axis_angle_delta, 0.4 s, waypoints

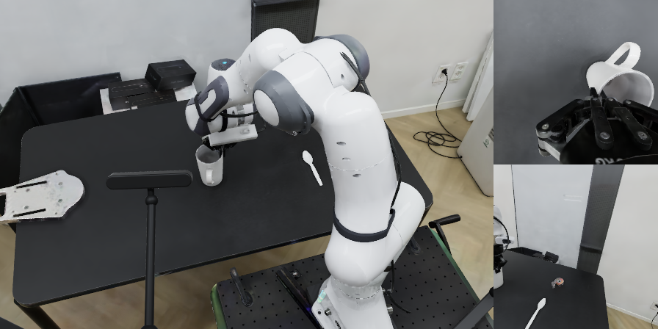R 544 178 118, 1 6 -100, 2 100 6, 6. Camera -356 381 1183, 60 -19 -77, -30 -95 0

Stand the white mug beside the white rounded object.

position: 0.2 0.0 -0.6; rotation: 0.57 0.53 0.63 0.9; gripper: 0.0
